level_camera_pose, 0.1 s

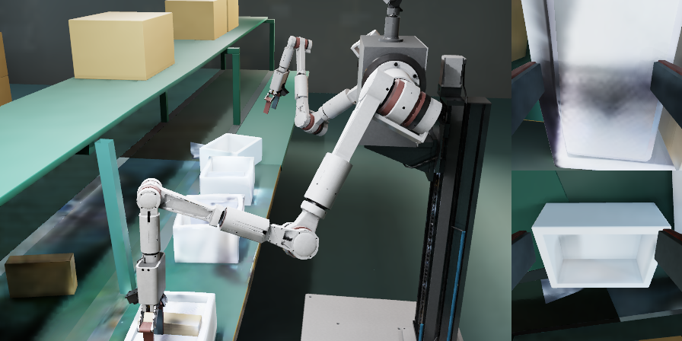R 60 594 2384, -28 95 14, -41 1 -91, 78. L -215 751 993, -1 99 -11, 7 11 99, 71. Base. Camera 872, 0 34 94, 100 0 0
R515649846472595514459501409078 L446688498499599489507511599071 B500500500

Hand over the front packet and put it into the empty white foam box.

L446689498499599489507511599070
